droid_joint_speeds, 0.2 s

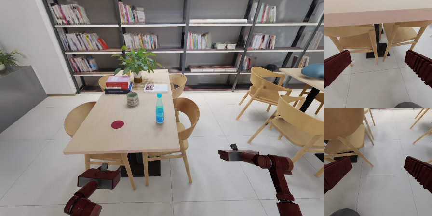R joints 116 -76 -85 -90 17 67 -5, 637 -392 -26, 70 2 -71, 1 -100 -1, 92. L joints 87 98 -69 -104 23 51 -17, 539 279 -27, 81 -8 -58, -9 -100 0, 92. Base. Camera 96 1 672, 82 0 -57, 0 -100 0

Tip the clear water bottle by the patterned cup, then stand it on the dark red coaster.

[0.07, 0.02, 0.05, -0.29, 0.00, 0.36, 0.05, 0.00, -0.09, -0.03, 0.48, -0.20, 0.13, 0.20, -0.17, 0.00, 0.000, 0.000, 0.00]
